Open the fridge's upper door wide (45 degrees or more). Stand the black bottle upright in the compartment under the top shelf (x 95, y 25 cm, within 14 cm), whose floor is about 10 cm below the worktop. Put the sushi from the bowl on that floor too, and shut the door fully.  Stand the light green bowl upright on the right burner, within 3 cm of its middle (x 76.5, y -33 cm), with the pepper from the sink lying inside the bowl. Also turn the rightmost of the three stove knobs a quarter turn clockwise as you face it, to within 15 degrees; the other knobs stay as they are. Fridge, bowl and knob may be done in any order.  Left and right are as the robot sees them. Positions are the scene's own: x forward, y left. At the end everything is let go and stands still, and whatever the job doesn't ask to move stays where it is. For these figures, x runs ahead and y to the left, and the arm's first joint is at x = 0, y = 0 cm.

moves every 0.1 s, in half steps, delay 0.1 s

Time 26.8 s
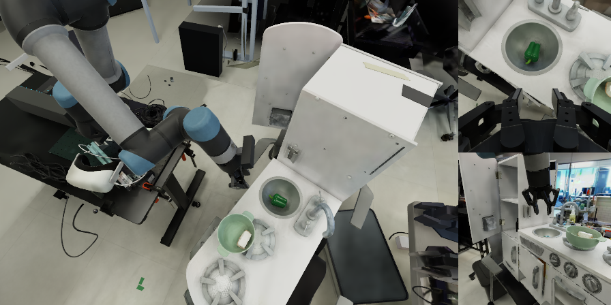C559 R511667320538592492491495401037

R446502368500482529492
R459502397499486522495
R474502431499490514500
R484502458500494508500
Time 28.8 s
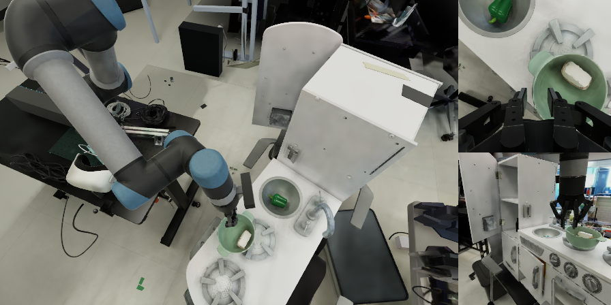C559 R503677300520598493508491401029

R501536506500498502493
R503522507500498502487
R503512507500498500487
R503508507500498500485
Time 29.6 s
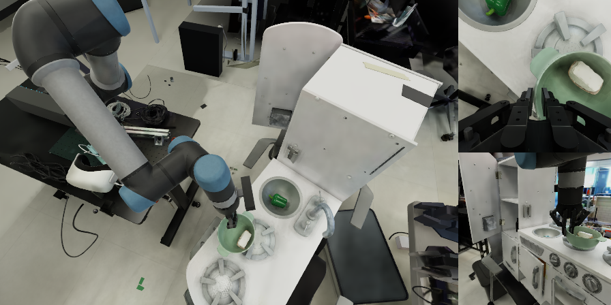C559 R503683301518598492510490401010

R500498502500500500490
R500498500500500500491
R498498500500500500493
R498498498500500500494
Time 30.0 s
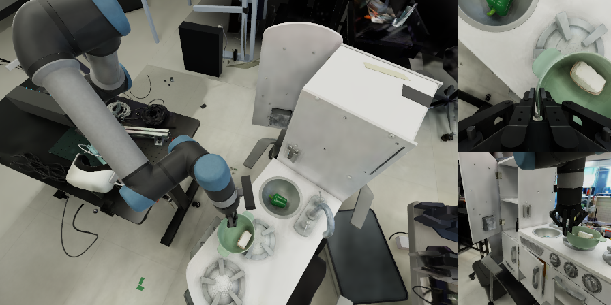C559 R503683301518598492510490401006

R498498498500500500494
R499478496
R498458491
R489448463
R483444435
R471454396
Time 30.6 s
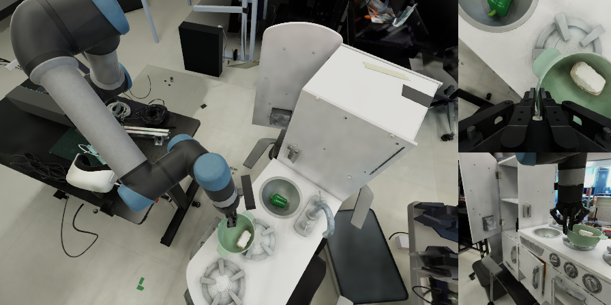C559 R502680299518598493510491401006

R463466365
R457478346
R453488335
R457498348
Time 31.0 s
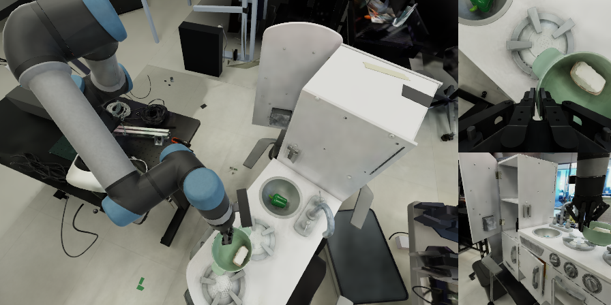C559 R498676284518598493510491401006

R462502363
R472522400
R480540430
R486546458
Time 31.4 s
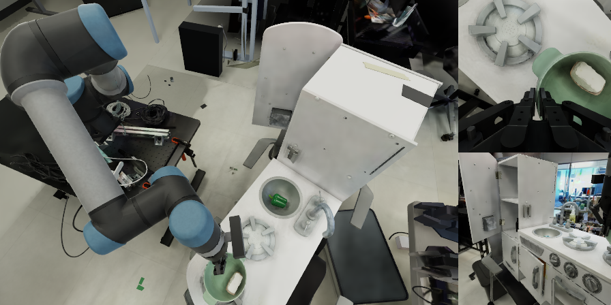C559 R494677269518598493510491401006

R493548476
R495536485
R498524489
R497514493
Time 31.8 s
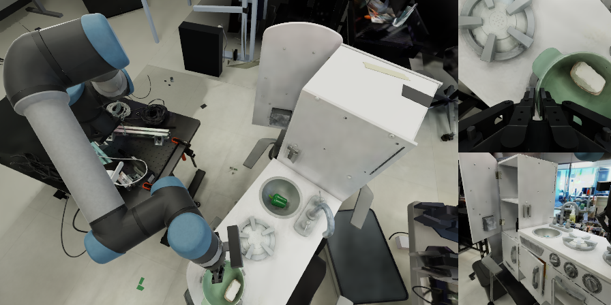C559 R493681267518598492510491401006

R499508496
R499506496
R499504496
R499504496
R498502498
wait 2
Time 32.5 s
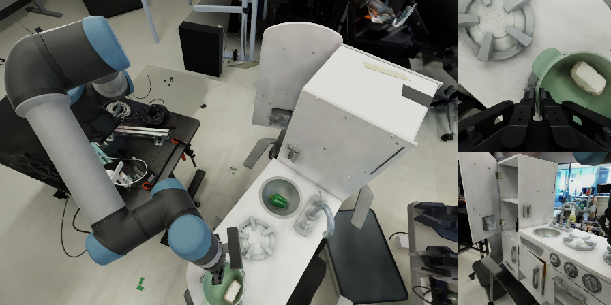C559 R493683266519598492510490401006

hold
R498500500500500500520
R498500500500500500520
R498500500500500500520
R500498500500500500520
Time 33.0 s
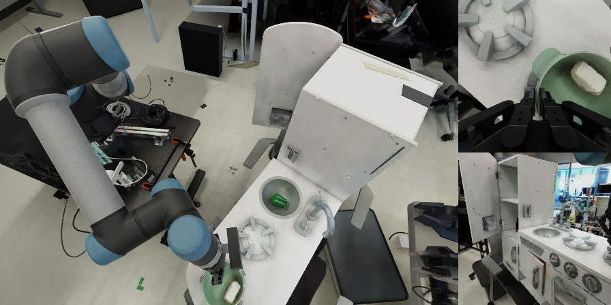C559 R493683266519598492510490401007

R500478500500500500517
R500456500
R500436498498496502500
R501418494496490501500
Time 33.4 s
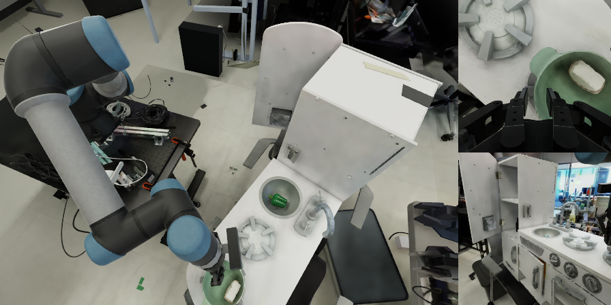C559 R493681266518598493510491401026

R504426482488472499505
R506440471482454498505
R509456457474432497510
R510468445468414497510
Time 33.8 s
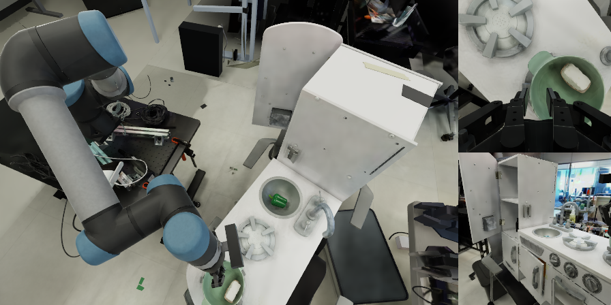C559 R493675265519598491520488403027

R511476439466406497512
R511482437464400498510
R511488441465408499510
R511490447470416498508
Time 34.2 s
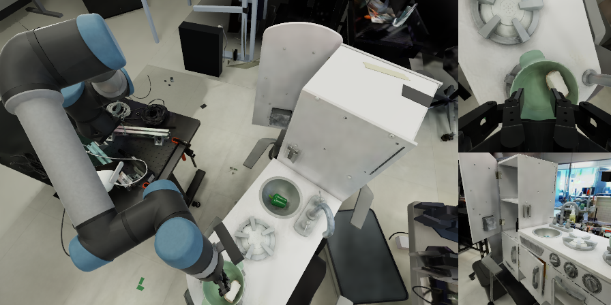C559 R494672257525596486557474422037

R509492457476434499507
R507492467482448498500
R505494477488466499500
R505494485492480498500
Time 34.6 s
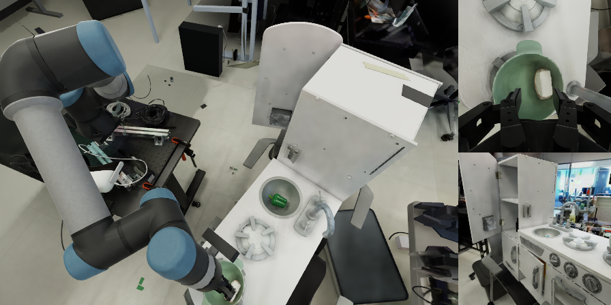C559 R494672252529594485576467443044

R504494491494490499500
R503496495496494499500
R503496497
R502496498
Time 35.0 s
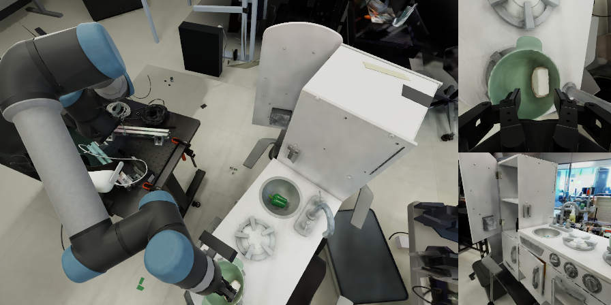C559 R495672252530594484578466447044

hold
hold
hold
R509518498500498500500
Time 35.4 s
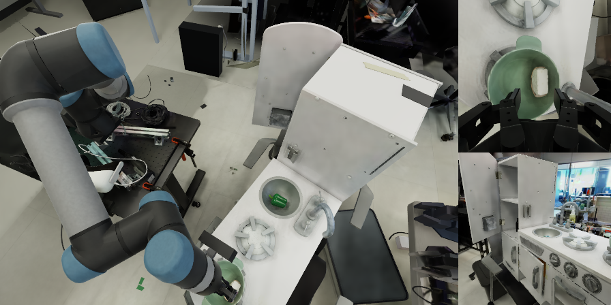C559 R495672251530594484578466448044

R513538495500496500500
R522562492500494500495
R526578491500494500495
R528578492500496500495
R526572493
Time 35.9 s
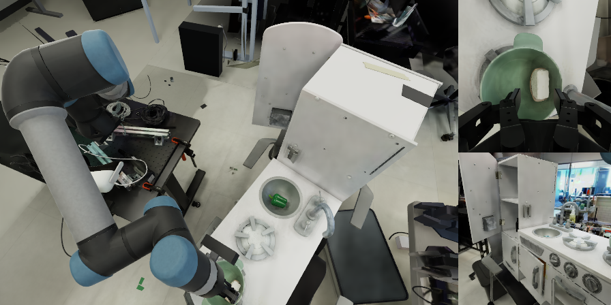C559 R497677250531594484579466450043

R519552496
R515534499
R508520502
R505510503
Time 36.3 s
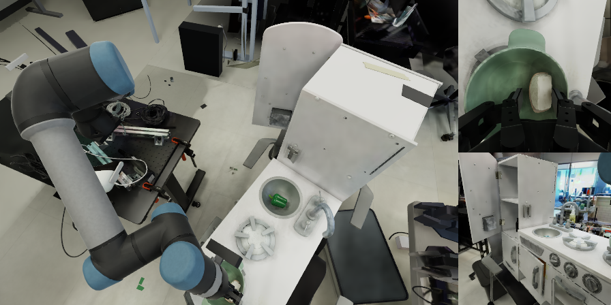C559 R499684249531594484580466450039

R503504505502500500461
R503502505502500500461
R503500505502500500461
R501500504
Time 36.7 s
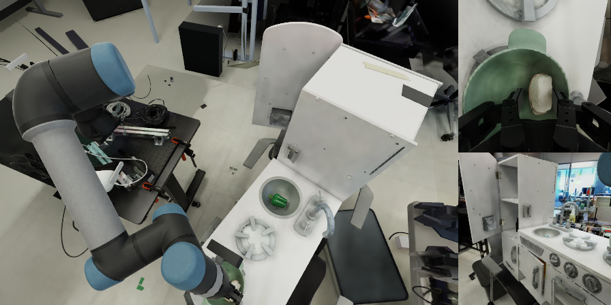C559 R499685249531594485580466450033

R502500502500500500467
R500500502500500500470
R500500500500500500470
R500500500500500500470
R491478504
R484456507
R477424522500502498490
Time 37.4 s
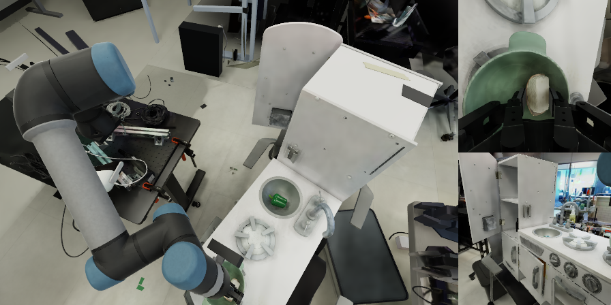C559 R499684250531594485580466450030

R469396532503504497490
R478400565508516490490
R490414596512528484490
R509444641520544476490
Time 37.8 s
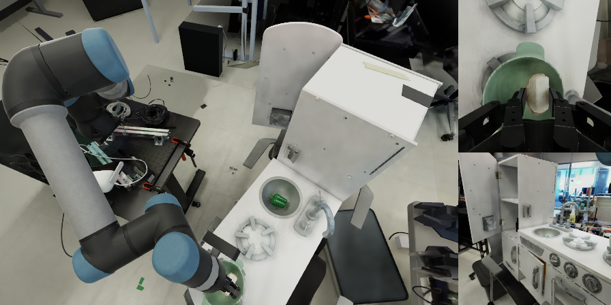C559 R497675254532594486578466448030

R527468680525556469490
R542486707530566464490
R548496725535570462490
R552502734535574460490
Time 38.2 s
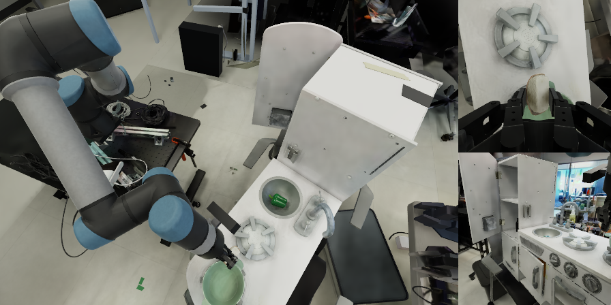C559 R501671277541590488557464426030

R553504738537574459490
R553504738535576458490
R553504738536576457490
R553504740536576457490
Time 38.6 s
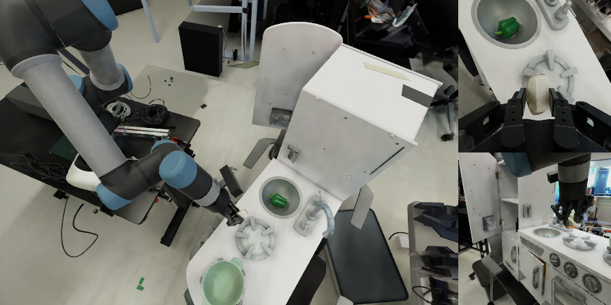C559 R507673302550586487529469410030

R553506740536576457490
R555508739535574458490
R556510737535572458490
R566524729531566462490
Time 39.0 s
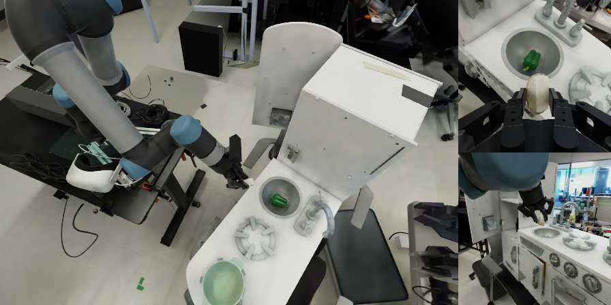C559 R515675334560578481490483402030

R574538720528560465490
R587560705520548472490
R596578690513538476490
R608594676508528481490
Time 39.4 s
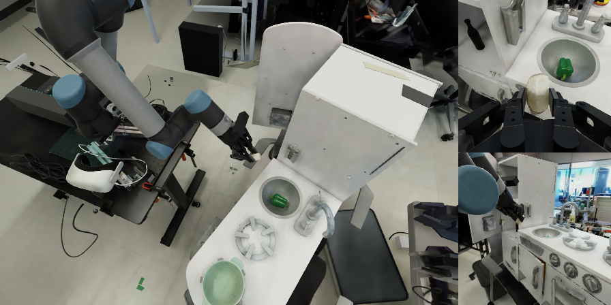C559 R524680360565572474466496406030

R616604664503520484490
R626612637501516488490
R635616615498514491490
R640614571497512493490
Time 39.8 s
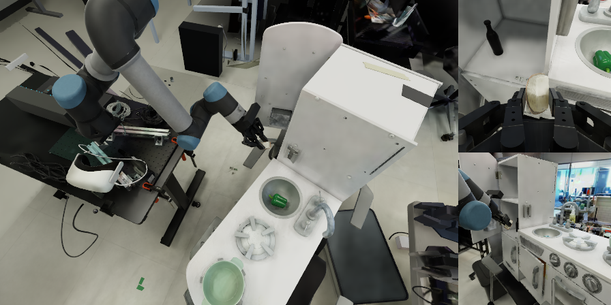C559 R536691377566569470459500409030

R645610537497510495490
R645594500498508498490
R643580473498506500490
R632558457
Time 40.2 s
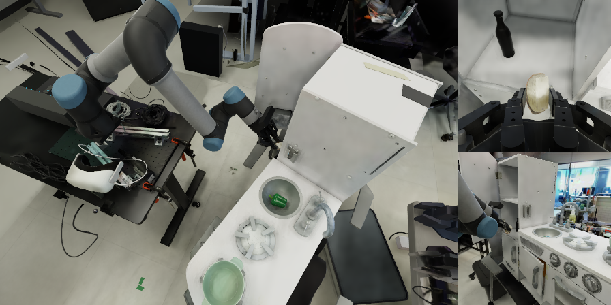C559 R554704383566567466455500411030

R622542446
R592536452
R568536459
R541528470
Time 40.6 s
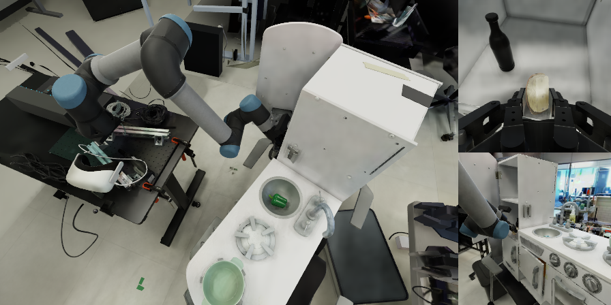C559 R569711378566567465454499411030

R523520480
R511510486
R504506489
R502502492
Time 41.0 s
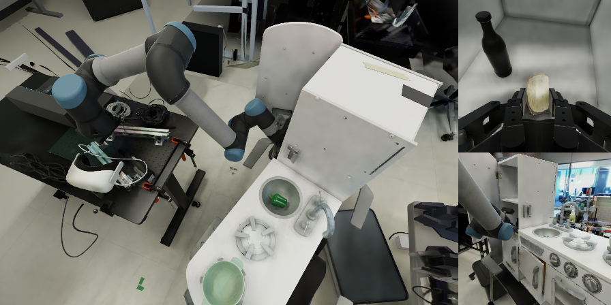C559 R572714376566567465454499411030

R499500494
hold
hold
hold
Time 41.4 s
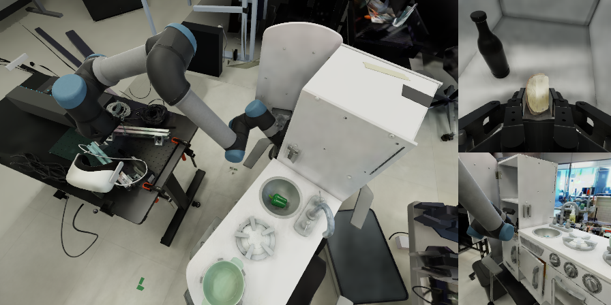C559 R572714375566567465453499411030

hold
R500498502
R500496502
R502494502
R502494502
R502494502
R502496502
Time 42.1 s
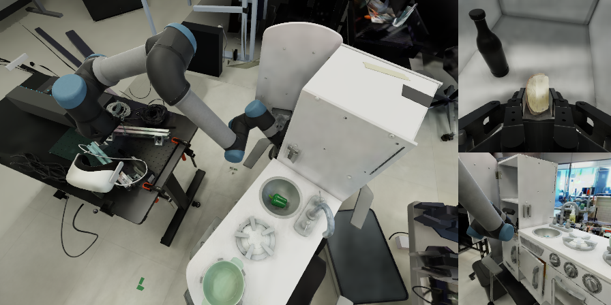C559 R572714375565567465453499411030

R502496502
hold
hold
hold
R500500500500502500514
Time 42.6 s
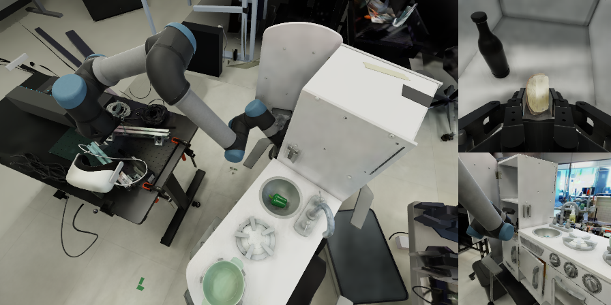C559 R572713376566567465454499411030

R500500500500502500512
R500500500500500500512
R498500500500500500512
R481494510500500500512
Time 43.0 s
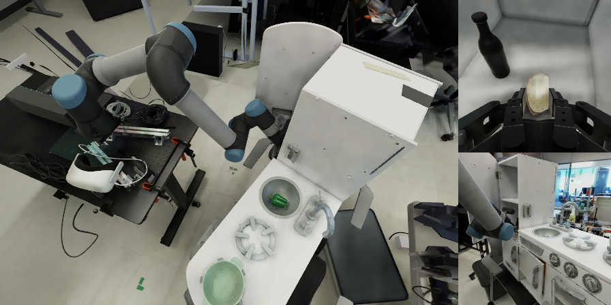C559 R572713376565567465453499412041

R465488519
R435478537
R408470550
R380460556499498496500
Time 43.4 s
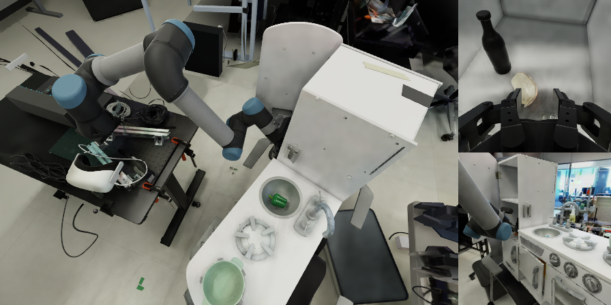C559 R567712379565567465453499412042

R357452555497496493500
R341446546496494489500
R330442537495492487500
R341444527495492487500
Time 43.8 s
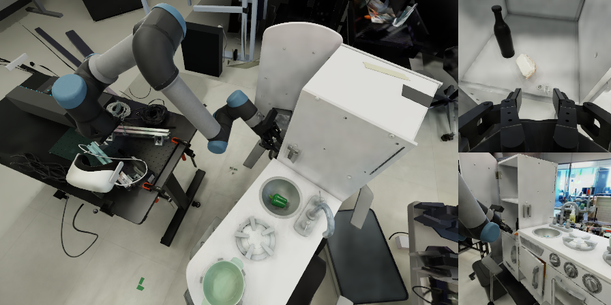C559 R550706385568564465454500411042

R355448520495492487500
R383458514496494489500
R408466509496496491500
R440478504497498495500
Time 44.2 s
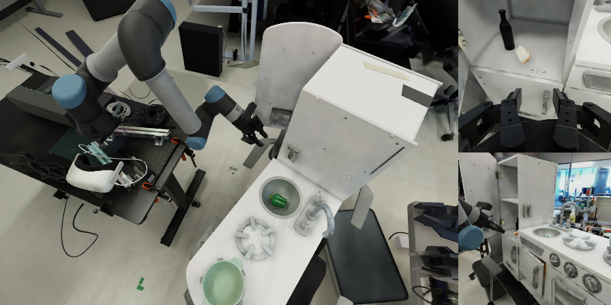C559 R535700387572560466457500410042

R463488500
R480494498
R488498497
R495500497
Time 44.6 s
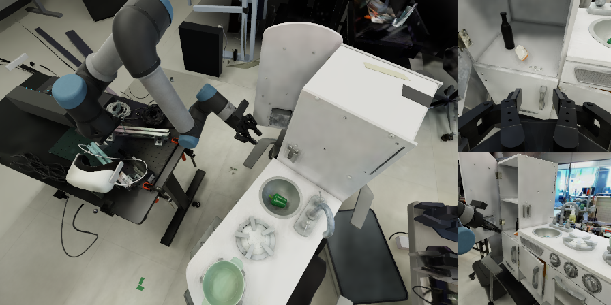C559 R530698388573559466458500409042

R497500495
R499500496
hold
hold
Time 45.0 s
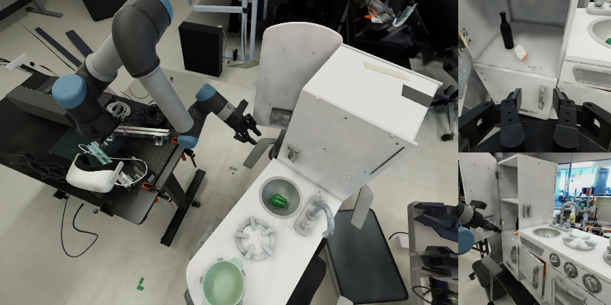C559 R529698388573559466458500409042

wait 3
R493498523500502500500
R486494546500506500500
R470488594500514498486
R456482638500520498486
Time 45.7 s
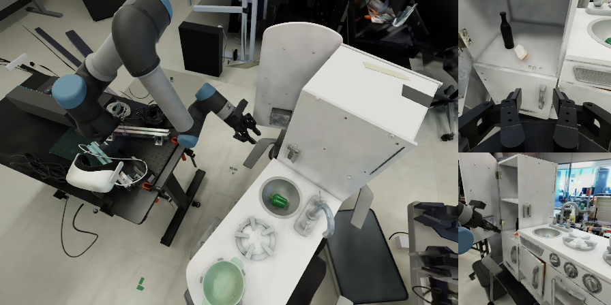C559 R529698390573559465457500410042

R444478674498526498476
R438476697498528498476
R436474703498530498473
R438474704498532498480
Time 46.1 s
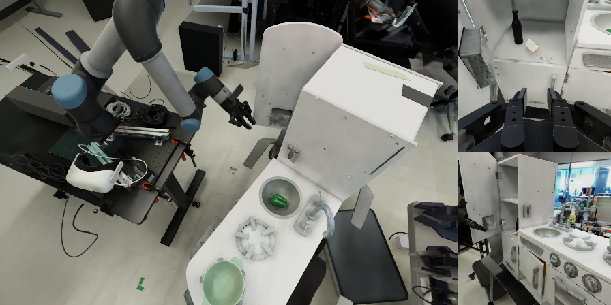C559 R522695411569558457447500415023

R473474686498542498480
R505474669498550498485
R547478633498558498487
R578480603498562498492
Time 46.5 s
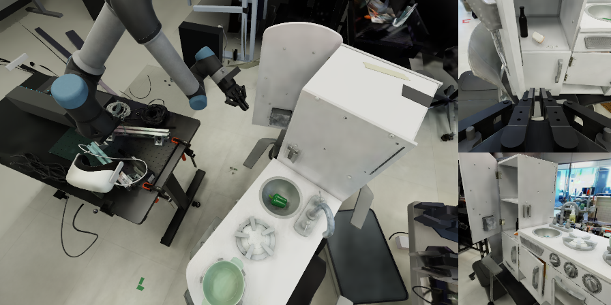C559 R520693432560558445432500427006

R588488549498552500494
R589494503498540500500
R576502461498524500500
R564508432498512500500
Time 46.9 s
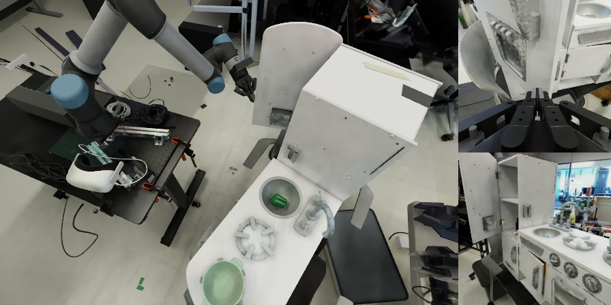C559 R530691437547558433418501442001

R538510400498498500500
R515510374500490502499
R505508354500482502499
R498508338500478502499
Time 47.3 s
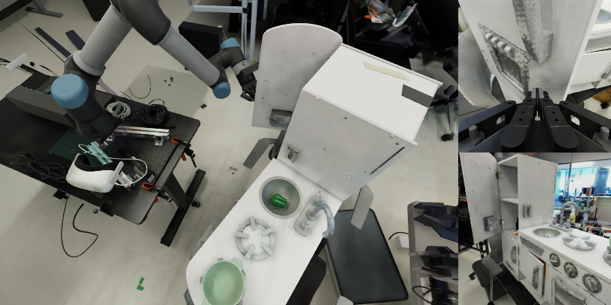C559 R535691427548557433418501442001

R508504330500476500499
R519502326498474500499
R534500331498474500499
R547500338498474500499
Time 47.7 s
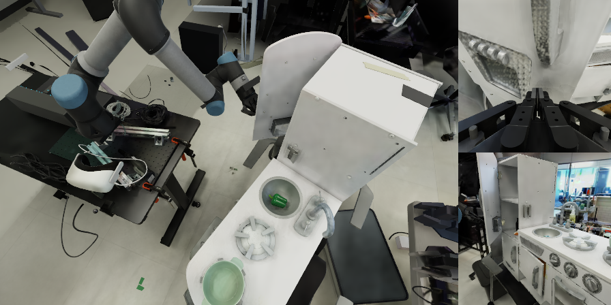C559 R536691404554558439425500434001

R551502357500476500499
R553506376500478500499
R555506397500482500499
R553506413500484500499
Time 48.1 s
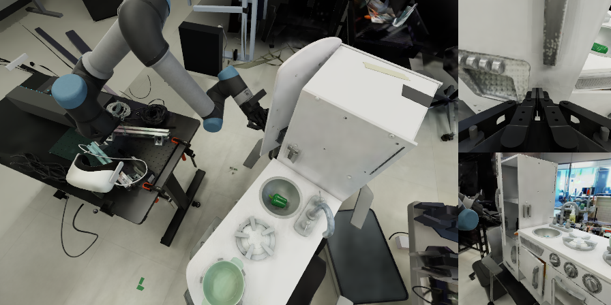C559 R543691387560557444432500427001

R548508430500488500499
R539508443500490500499
R528508453500492502499
R519508459500494502499
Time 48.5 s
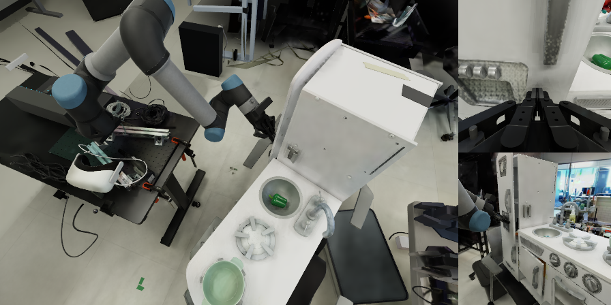C559 R548691380563557447435501424001

R511508470
R506508481
R503508488
R501508494
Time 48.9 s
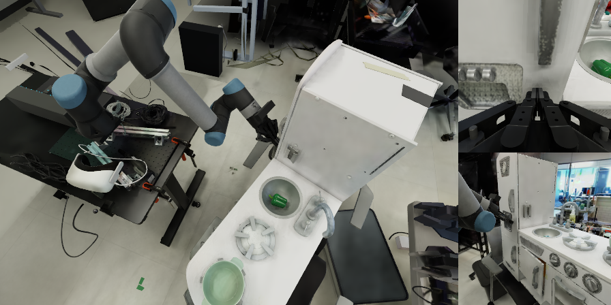C559 R549691376564557448437500422001

R500508498
R500508500
R500508500
R500508500
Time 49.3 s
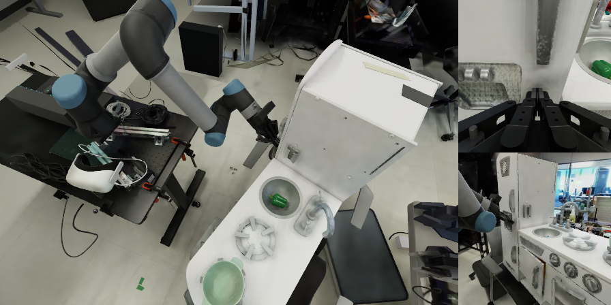C559 R550691375564557449437500422001

R500504500
hold
hold
hold
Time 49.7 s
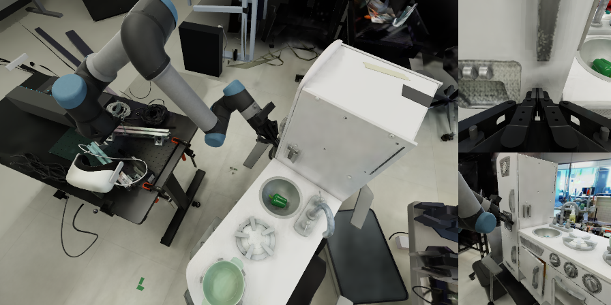C559 R550692375564558449437500422001

hold
R482484498500500498514
R464470496
R427442487502500500511
R399416476503500503511
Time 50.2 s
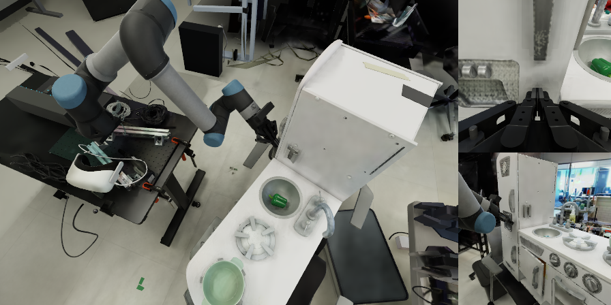C559 R548691375564558449437500422004

R390410440509496514509
R389410407517494524500
R402424365527490538500
R413436334537488549500
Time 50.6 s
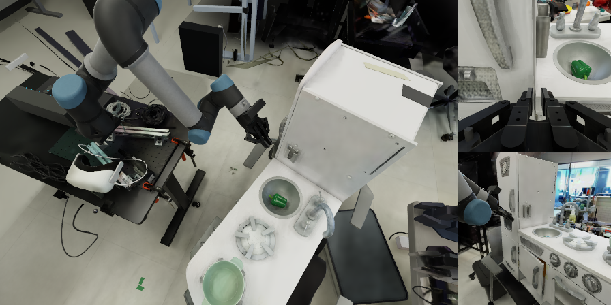C559 R535680367560564453438499421014

R446462321541484558512
R474484315546482563510
R520516328545478567527
R557540340545476569527
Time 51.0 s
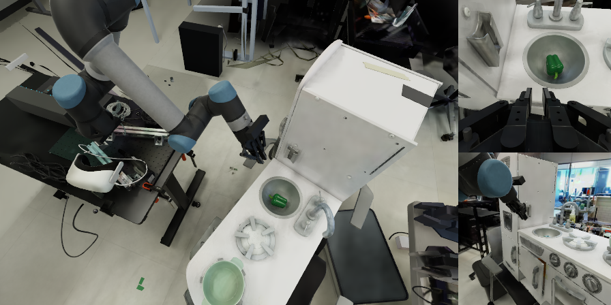C559 R530678345544584469444498417020

R576552365540476564534
R585560387537476557528
R573554415529480545527
R558546437523484536516
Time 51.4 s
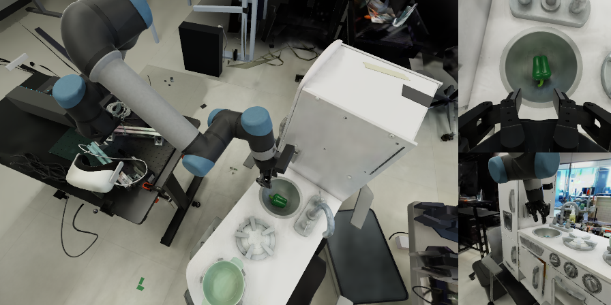C559 R539684329522597487453499412047

R539532461515490524511
R523520476509494514500
R511512488504496509500
R505506495
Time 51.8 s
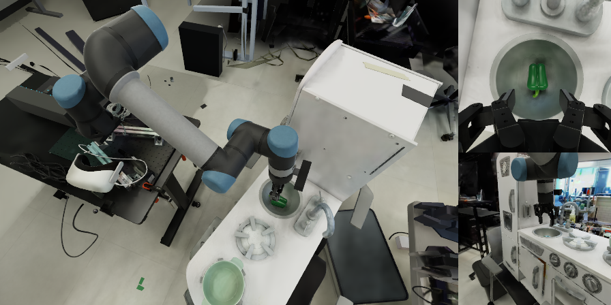C559 R544688324514599494457500410058

hold
hold
hold
hold
